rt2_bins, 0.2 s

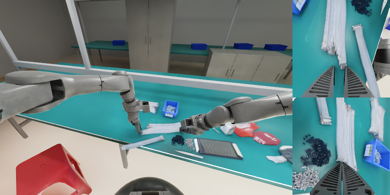R 403 -209 23, 52 24 -82, 84 5 54, 0. L 398 60 20, 1 -19 -98, -100 -6 0, 29. Base. Camera -115 24 604, 84 -1 -55, -1 -100 0

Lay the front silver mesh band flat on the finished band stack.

0 128 128 128 128 128 128 255 129 128 128 128 128 128 191 128 128 128
